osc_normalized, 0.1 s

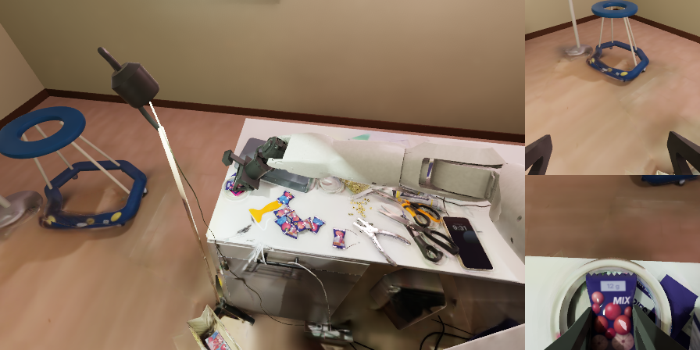R 664 -285 29, 44 43 -79, 68 -73 -1, 32. L 440 249 87, 93 0 -36, -1 -100 -2, 89. Base. Head -40 48. Camera 185 8 697, 51 -43 -74, -64 -76 0

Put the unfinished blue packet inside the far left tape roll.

[0.005, -0.003, 0.007, 0.000, 0.000, 0.000, 0.40, 0.000, 0.000, 0.000, 0.000, 0.000, 0.000, -0.98, 0.000, 0.000, 0.000, 0.000, 0.000]
